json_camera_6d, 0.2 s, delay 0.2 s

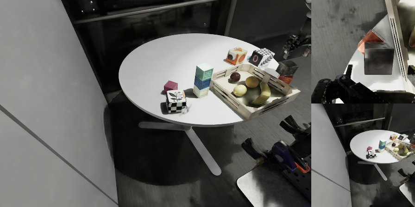R 638 -212 692, 7 70 71, -99 11 -1, 86. Camera 527, -7 -70 -71
{"arm": {"position": [0.638, -0.212, 0.692], "rotation": [0.089, 0.701, -0.707, -0.993, 0.115, -0.011], "gripper": 0.086}}

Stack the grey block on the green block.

{"arm": {"position": [0.634, -0.211, 0.693], "rotation": [0.094, 0.704, -0.703, -0.993, 0.114, -0.019], "gripper": 0.087}}
